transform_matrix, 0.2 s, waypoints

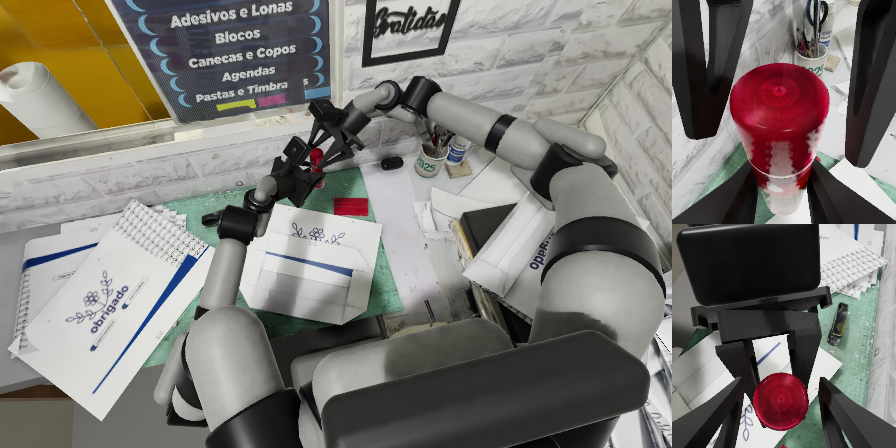R 479 12 329, -23 78 -58, 96 29 1, 48. L 479 12 271, 43 -80 -43, -89 -47 -2, 29. Camera 23 81 953, 42 -10 -90, -24 -97 0
right matrix: -0.176 0.956 -0.234 0.479 0.551 0.293 0.781 0.012 0.815 0.008 -0.579 0.329; gripper: 0.048
left matrix: 0.185 -0.885 0.427 0.479 -0.386 -0.465 -0.797 0.012 0.904 -0.018 -0.427 0.271; gripper: 0.029

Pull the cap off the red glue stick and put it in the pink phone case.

right matrix: -0.176 0.956 -0.233 0.479 0.552 0.292 0.781 0.012 0.815 0.008 -0.579 0.328; gripper: 0.046
left matrix: 0.185 -0.885 0.427 0.479 -0.386 -0.465 -0.797 0.013 0.904 -0.018 -0.428 0.271; gripper: 0.015
